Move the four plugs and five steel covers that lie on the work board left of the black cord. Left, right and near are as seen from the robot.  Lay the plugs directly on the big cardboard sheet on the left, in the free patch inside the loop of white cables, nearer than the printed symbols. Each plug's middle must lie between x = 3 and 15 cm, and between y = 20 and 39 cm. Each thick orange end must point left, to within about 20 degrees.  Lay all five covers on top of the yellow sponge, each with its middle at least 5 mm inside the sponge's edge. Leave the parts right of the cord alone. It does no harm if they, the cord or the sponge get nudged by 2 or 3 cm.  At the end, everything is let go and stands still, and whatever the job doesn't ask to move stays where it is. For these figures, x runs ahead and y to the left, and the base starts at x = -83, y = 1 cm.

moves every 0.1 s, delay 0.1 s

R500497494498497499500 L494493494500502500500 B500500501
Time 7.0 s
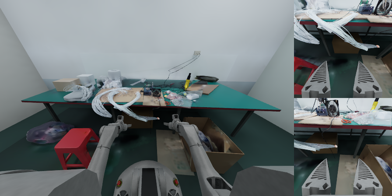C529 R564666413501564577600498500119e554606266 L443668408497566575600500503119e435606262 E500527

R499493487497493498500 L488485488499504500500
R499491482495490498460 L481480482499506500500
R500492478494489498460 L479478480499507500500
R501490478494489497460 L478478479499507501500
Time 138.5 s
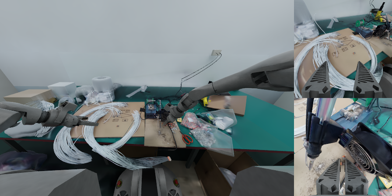C528 R540639385470590531571500570018e611515307 L399609362534571562588500452119e382557228 E500527

R500498499
hold
hold
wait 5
R500500501500500500507
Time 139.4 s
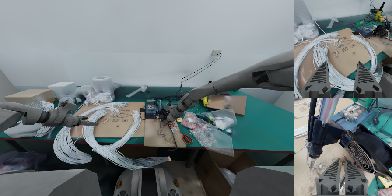C528 R540638385470590531571500570019e611514307 L399609362534571562588500452119e382557228 E500527

R500500502500500500507
R500501502
R500502501
R500502501
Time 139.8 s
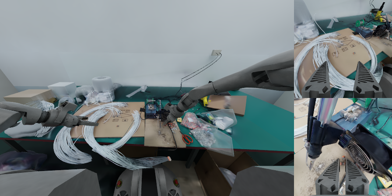C528 R540638386470590531571499570024e611514307 L399609362534571562588500452119e382557228 E500527

R499503501
R499503500
R499503499
R499502500
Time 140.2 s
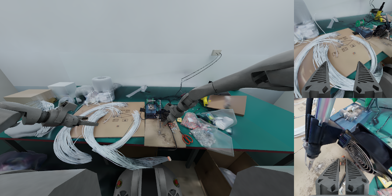C528 R540639386470591531571500570024e611514307 L399609362534571562588500452119e382557228 E500527

R498502500
R498502500
R499502501
hold
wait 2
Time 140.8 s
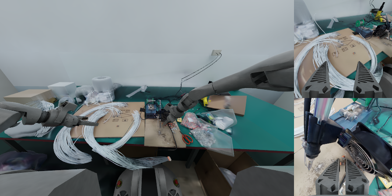C528 R540639386470590531571500570024e611515307 L399609362534571562588500452119e382557228 E500527

hold
hold
R500501500
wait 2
R500501500500500500495
R500501500500500500495
R500501500500500500495
R500500500500500500495
R500500500500500500495
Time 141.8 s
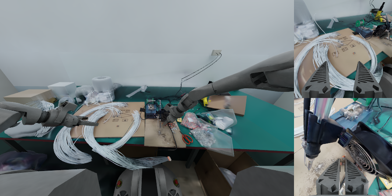C528 R540640385470590530571500570016e610515307 L399609362534571562588500452119e382557228 E500527

R501500500500500500495
R501500500500500500495
R500500501500500500495
R500500500500500500495
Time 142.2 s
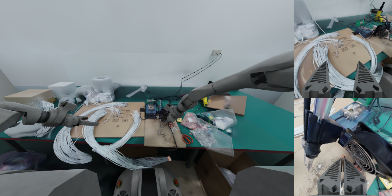C528 R540640386470590531571500570005e610515307 L399609362534571562588500452119e382557228 E500527

R500500500500500500495
hold
hold
hold
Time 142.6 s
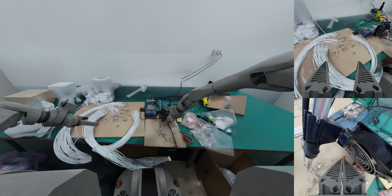C528 R540639386470590531571500570000e611515307 L399609362534571562588500452119e382557228 E500527

R500498500500500500508
R500496500
R500494499
R500491499
R500488500
R500487500
R499491500
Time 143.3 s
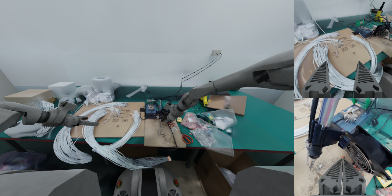C528 R540636386470590531571499570000e611513307 L399609362534571562588500452119e382557228 E500527

R499495499
R499498498
R498498498
R498498499
R499498499
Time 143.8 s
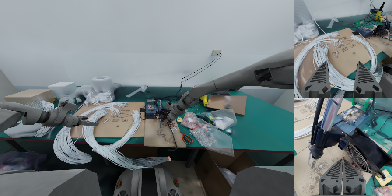C528 R540635386470590531571499570000e611513306 L399609362534571562588500452119e382557228 E500527

hold
hold
hold
hold
R499500500499500500530
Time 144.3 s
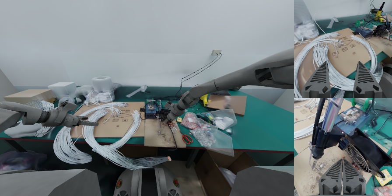C528 R540635386470590531571500570000e611512306 L399609362534571562588500452119e382557228 E500527

R500500500499500500530
R501501501500500500518
hold
hold
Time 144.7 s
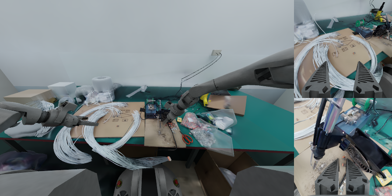C528 R540635385470591530571501570029e611512306 L399609362534571562588500452119e382557228 E500527

hold
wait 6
R506500498502503502513
R510500497504504503513
R510500496504504503508
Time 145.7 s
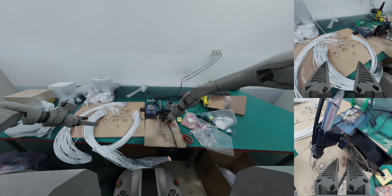C528 R542635385469589533573500568040e613513304 L399609362534571562588500452119e382557228 E500527

R507497499503504503500
R506498499503503502500
R506498500503503501500
R505498500503503502500
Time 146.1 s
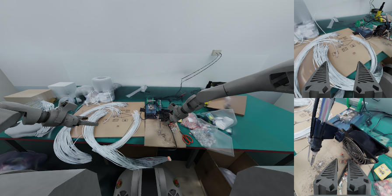C528 R544635384468587537576500565041e618515299 L399609362534571562588500452119e382557228 E500527

R505497500502502502500
R506498499502502502500
R504498500502502501500
R502498500
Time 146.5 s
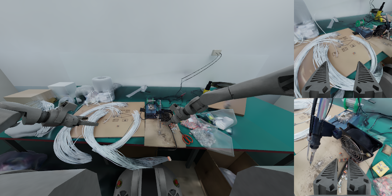C528 R546635384467585540578501563041e621516296 L399609362534571562588500452119e382557228 E500527

R500497501
R500498501
hold
hold
hold
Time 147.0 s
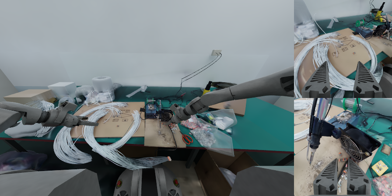C528 R546635384467585541578500563041e621517295 L399609362534571562588500452119e382557228 E500527

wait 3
R498501501500502500495
R495503503499505500495
R489504505498508500492
R487507506498510499492
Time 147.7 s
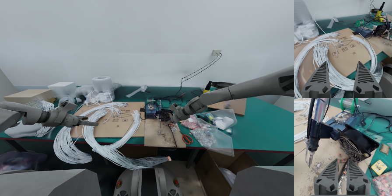C528 R545635385470585543582500557034e620517297 L399609362534571562588500452119e382557228 E500527

R489508505498509499492
R490507504498507499492
R494507502499504499492
R497508501500501500492
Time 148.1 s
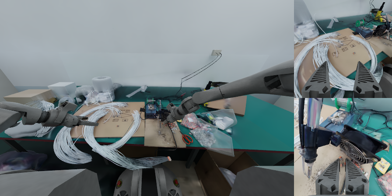C528 R541637387476587544588500548019e616518302 L399609362534571562588500452119e382557228 E500527

R499507500500500500492
R499506500500500500493
R499505500500499500495
R501504500500500500495
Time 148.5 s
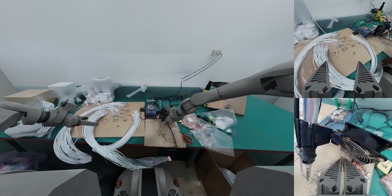C528 R541639387476587544588500548006e615519303 L399609362534571562588500452119e382557228 E500527

R500502499500500500495
R500502498
R501502496
R501501494
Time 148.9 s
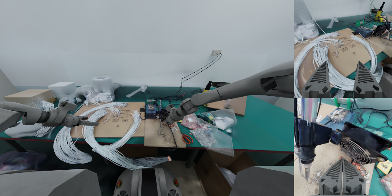C528 R541639386476587544588500548000e616519302 L399609362534571562588500452119e382557228 E500527

R501500494500499500506
R500499496
R500499496
R500500495
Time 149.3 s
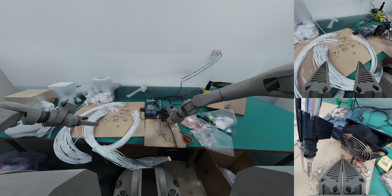C528 R542639384476587543588501548000e617519301 L399609362534571562588500452119e382557228 E500527

R501498498
R500496501
R500494501
R500494499
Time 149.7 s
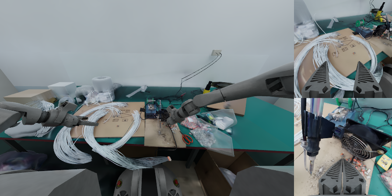C528 R542638383475586544587500548000e618518300 L399609362534571562588500452119e382557228 E500527

R502496497500500500522
R504498496500500500522
R505500496500500500515
R505499496
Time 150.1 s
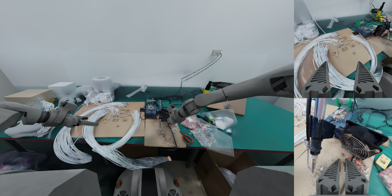C528 R543637382475586544588501548021e619518299 L399609362534571562588500452119e382557228 E500527

R503500497
R502501499
R501503500
R500502500
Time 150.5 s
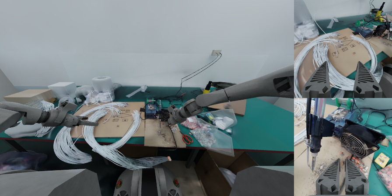C528 R543637382475586544588500548021e619518298 L399609362534571562588500452119e382557228 E500527

R500502500
hold
hold
hold
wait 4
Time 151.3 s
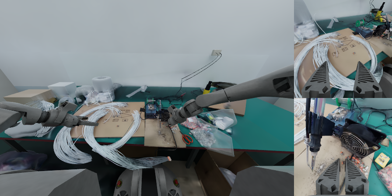C528 R544637381475586544588500548021e619518298 L399609362534571562588500452119e382557228 E500527

hold
R501500501500496500500
R501500501500492500500
R504501500499495499500
R504499502
R502500501
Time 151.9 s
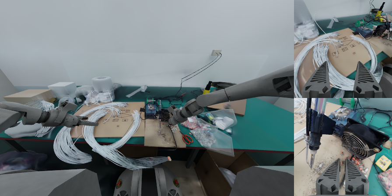C528 R544638382473587542584500554021e619518298 L399609362534571562588500452119e382557228 E500527

hold
R500501500
R500503499
R500503499
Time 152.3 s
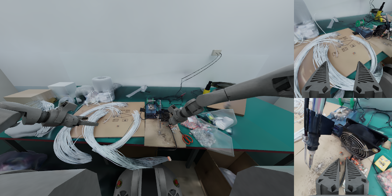C528 R545638382473587542584500554021e619518298 L399609362534571562588500452119e382557228 E500527

R500503499
R500502499
R499502499
hold
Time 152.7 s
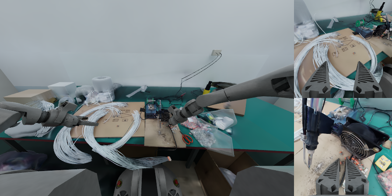C528 R544639382473587542584500554021e619518298 L399609362534571562588500452119e382557228 E500527

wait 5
R500501500
hold
R500501500
R500501500
R500501500500500500495
R500501500500500500495
R500501500500500500495
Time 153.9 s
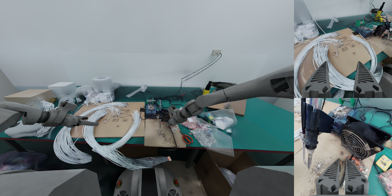C528 R544639382473587542584500554017e619518298 L399609362534571562588500452119e382557228 E500527

R500500500500500500495
R501500500500500500495
R501500500500500500495
R500498500500500500508
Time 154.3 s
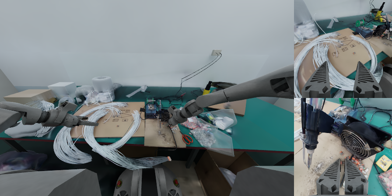C528 R544639382473587542584500554016e619518298 L399609362534571562588500452119e382557228 E500527

R500496500
R500494500
R501491500
R500489499
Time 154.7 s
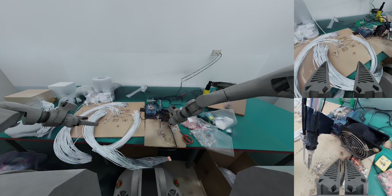C528 R545638383473587542584500554016e619518298 L399609362534571562588500452119e382557228 E500527

R499487498
R499491498
R500495499
R500498499
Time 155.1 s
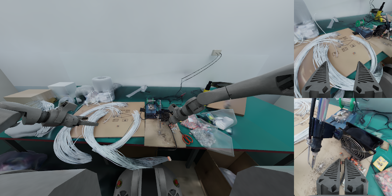C528 R544635383473586542584500554016e620516297 L399609362534571562588500452119e382557228 E500527

hold
hold
hold
hold
hold
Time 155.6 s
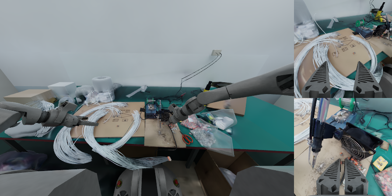C528 R544635382473587542584500554016e620516296 L399609362534571562588500452119e382557228 E500527

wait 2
R500491497500500500506
R499481494
R494469483500503502500
R489462472500505503500
R478462467500505504500
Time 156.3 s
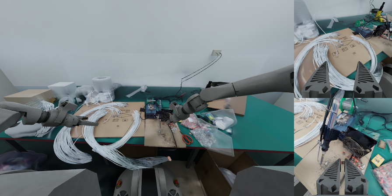C528 R543625374473587542586502551016e623513293 L399609362534571562588500452119e382557228 E500527

R471466468501506505500
R466476478501505504500
R464483489500505504500
R464488493500504503500
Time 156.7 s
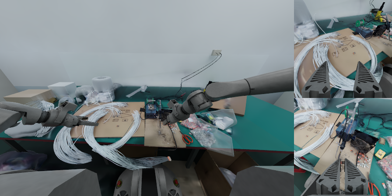C528 R531614365472585544590507544016e623511290 L399609362534571562588500452119e382557228 E500527

R463496494499504503500
R461499497499504503500
R462501499499503503500
R461502500499503503500
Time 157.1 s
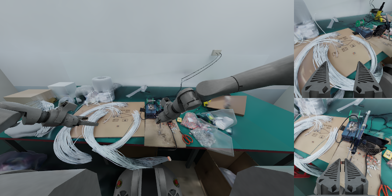C528 R516612364471584545592511538016e616509300 L399609362534571562588500452119e382557228 E500527

R462503502499503502500
R462504503500503502500
R462505504500504503500e467495528
R462505504499504503500e465495526
